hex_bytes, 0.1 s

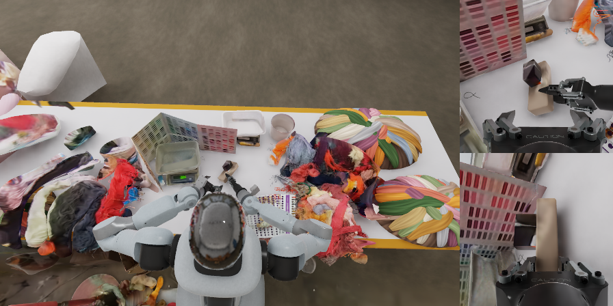R 8 1339 601, -44 46 77, 40 87 -29, 34. L -55 1250 530, 41 71 58, 82 0 -58, 90. Camera 1378, 2 87 50, 100 -2 0

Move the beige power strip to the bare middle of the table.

7F7807812800800800D7E80B81681A7ED7FE7FA1EE
